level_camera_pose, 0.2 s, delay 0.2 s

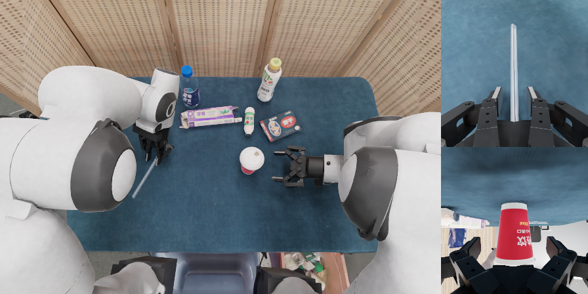R 200 793 251, -93 34 16, -17 0 -99, 85. L -238 833 288, -26 78 -57, -90 2 44, 32. Camera 864, 1 93 37, 100 -1 0
R550698313407534516483500401085 L441708322474578443410502544032

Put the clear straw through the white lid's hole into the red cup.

L441713322474579444410501543032
